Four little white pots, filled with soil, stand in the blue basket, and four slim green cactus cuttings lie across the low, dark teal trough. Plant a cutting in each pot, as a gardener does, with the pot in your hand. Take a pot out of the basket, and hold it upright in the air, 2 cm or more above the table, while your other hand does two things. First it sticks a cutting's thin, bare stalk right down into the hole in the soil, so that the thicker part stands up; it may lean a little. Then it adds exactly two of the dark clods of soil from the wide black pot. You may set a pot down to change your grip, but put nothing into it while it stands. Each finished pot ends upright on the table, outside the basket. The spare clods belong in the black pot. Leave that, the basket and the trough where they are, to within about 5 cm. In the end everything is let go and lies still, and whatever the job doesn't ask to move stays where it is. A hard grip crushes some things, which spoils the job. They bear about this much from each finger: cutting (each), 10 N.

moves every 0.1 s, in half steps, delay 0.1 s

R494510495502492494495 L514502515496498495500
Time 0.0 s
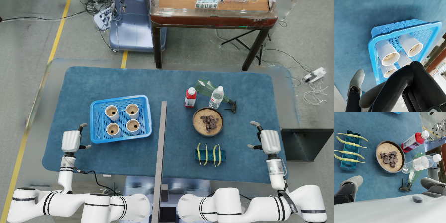C568 R594761321446571545504449586095e608695243 L390780326548575544484458589095e372706249

R486520492502482487495 L528504530490494490500
R470542483503466472487 L552506562472494477500
R458554477505452462488 L567508585457496467500
R451564472508446459483 L574506593454490472500
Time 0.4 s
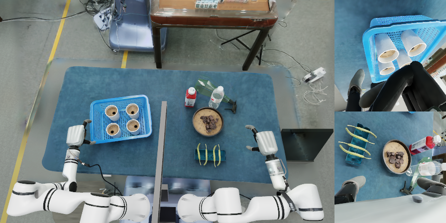C568 R590767319449578537482448584084e609700245 L397782334556575536476473593095e373700256

R450566474509444457488 L573510587452482481500
R448570473509444457482 L580512577458472487500
R450572474509444457488 L581512576462466495500
R450576474509446457483 L590520570471458499500
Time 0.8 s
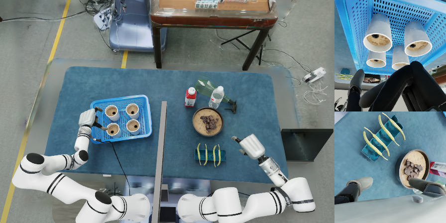C568 R580781313464590526437456564058e608709251 L409784351560577522462503592095e384689277

R450576477509446457489 L599524568478454504500e643506633
R453576476508444459483 L608528563491452509500e658544623
R458576477509444460488 L607530557505452514500e667576603
R464580479510450463487 L598540541515460511495
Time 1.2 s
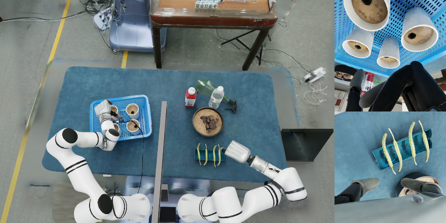C568 R571796309484596523408477531033e606714260 L426788365549581532436509576095e408693298

R470582483507456466493 L576548535520462507495
R483564490504472478500 L549550518510474503500
R494546495501486488500 L524546505501486498500
R500524497501494496500 L499524502500492500500
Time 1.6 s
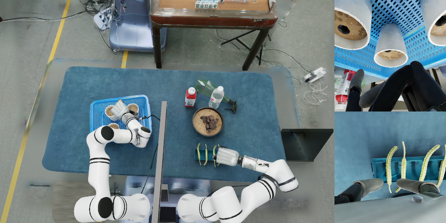C568 R566810306497597525400495506022e602718267 L439797371537579549421500561093e432710306

R500508500 L503508500
hold
hold
hold
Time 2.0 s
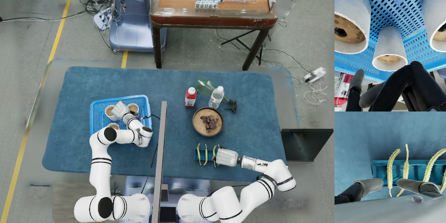C568 R566812306498597525400497504022e601720267 L439799371536579550419500559093e434712306

hold
R480502500503500502500
R463502503508500503500
R431500507514500505500
R410502512521500505500
R425500508515500506500
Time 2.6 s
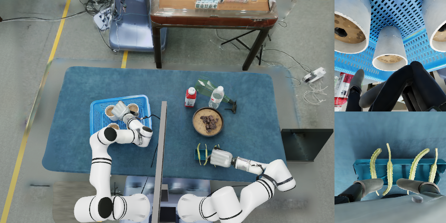C568 R556812307496594533400495502022e601720267 L439799371536579550419500559093e434712306

R450502504509500504500
R480502503
R493500500
hold
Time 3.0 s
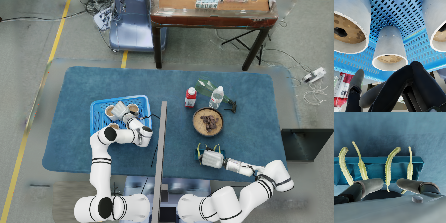C568 R547812308493592539400492501022e601722267 L439799371536579550419500559093e434713306

hold
R502506501500502500495 L500506500
R502512501500502500495 L500510500
R502512501 L500512500
R502512501 L499512502
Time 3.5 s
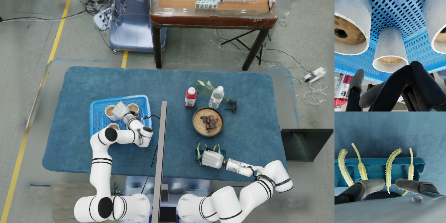C568 R547814308493592539400492501017e600724267 L439800371536579550419500559093e434713306

R500514500 L497514500
R500514500 L498512499
R501512498 L498512499
R501514498 L499514502
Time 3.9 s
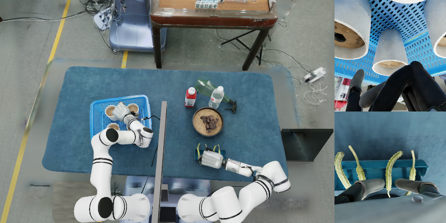C568 R547816308494592540400492502017e600726267 L440802371536579550419500559093e435715306

R500514497 L497514500
R500508497 L497514500
L497514500
L500512500
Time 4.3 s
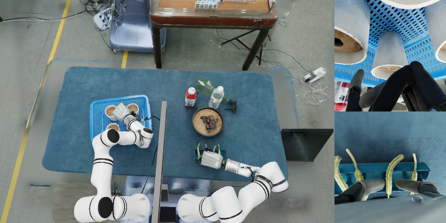C568 R547818308494592540400492502017e599728267 L439804371536579550419500559093e435717305

L500512500
L497514500
L497512500
L497506500
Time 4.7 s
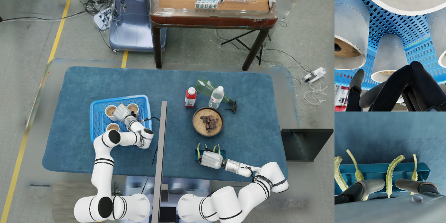C568 R547818308494592539400492502017e599728267 L439807371536579550419500559093e436719305

hold
hold
hold
R500500500500500500492 L497502500500500500460
R500500500500500500492 L500502500500500500460
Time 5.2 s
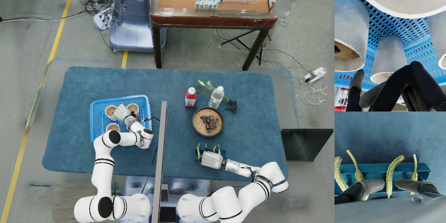C568 R547818308494592539400492502014e599728267 L439807371536579550419500559081e436719305

L500500500500500500478
L500500500500500500480
L500500500500500500480
L500500500500500500480
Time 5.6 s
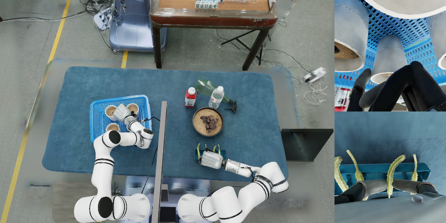C568 R547818308494592539400492502006e599728267 L439807371536579550419500559070e436720305

R500480500 L500484500
R500462500 L500470500
R491428516490508507500 L498428503
R482406529481518516500 L499398504
R466410547471530526500 L504378508506502505490
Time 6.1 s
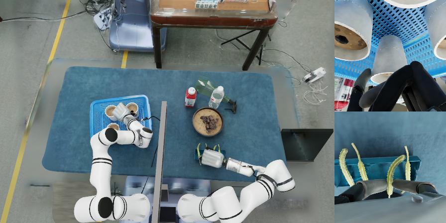C568 R546808309491594534401488507006e601719268 L439799370536579549419501559070e434713306

R458430551461538531500 L511376505509504509490
R454428558458540534500 L539406501518518523490
R454420558458538534500 L560436499526532536490
R455418559458536534500 L577460496522544541490e560522499
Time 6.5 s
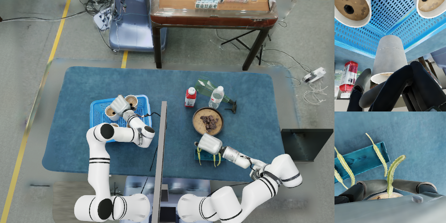C568 R538792318475596510411473538006e602707271 L444779370531579553425486565070e436701306

R456418557458536534500 L572454503524546539490e550518496
R461428554461532534500 L566468508523542536490
R463438548462530532500 L560486509519540536490
R475458534473520520500 L543494506514528525490
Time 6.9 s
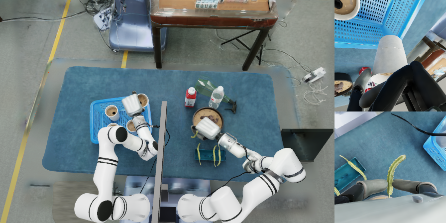C568 R529777329451587491432469567006e600697274 L457773370527579555455459580070e446705306

R483472520485512511500 L528492505511518515490
R493488510494506505500 L512492504507508507490
R495494504 L505492504
L500492503
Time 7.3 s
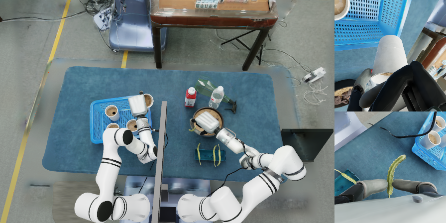C568 R527773333444581487440471575006e599694275 L462773371525579556469452582070e450707305

L502494504
L502492504
L502494501
L502494501
hold
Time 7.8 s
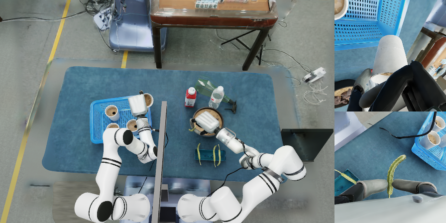C568 R527773333443581487441471575006e599694275 L462772371525578557469451581070e450707305

hold
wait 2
R490494510494506505500 L515506496495508496490
R481490523489514509500 L529512491489518495490
R461478551472526519500 L556528484479538488490
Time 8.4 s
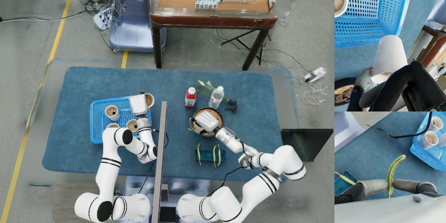C568 R526772334442580486442471576006e598694275 L463772371527578556470452582070e450707305

R445470569457536526500 L574540479471552482490
R429466577457546528500 L580556474464558481490
R425472574462554529500 L578566474460558484490
R420486563474560533500 L575562475457550488490
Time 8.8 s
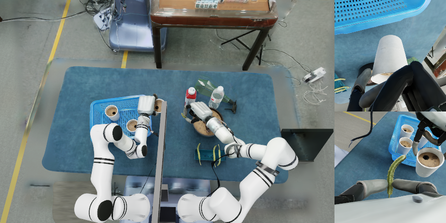C568 R515766348425565486470486594006e590691284 L480781367554581522500474596070e440698306

R416494558488564533500 L574550477456544493490
R421512534490548525500 L555530485469532495490
R428518522491530516500 L533520489481520499490
R457526518497514508500 L512512494490508500490
